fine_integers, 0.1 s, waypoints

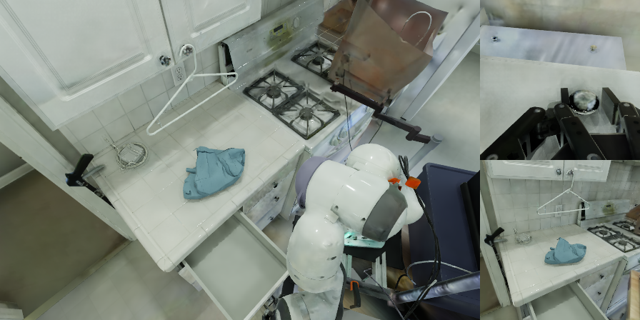R 226 362 -136, 33 -37 -87, 49 85 -18, 38. Camera 314 468 955, 15 -53 -84, -96 -27 0
22578,36200,-13573,6408,26112,-4048,3849

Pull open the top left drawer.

22478,36211,-13119,6392,26146,-3970,6526
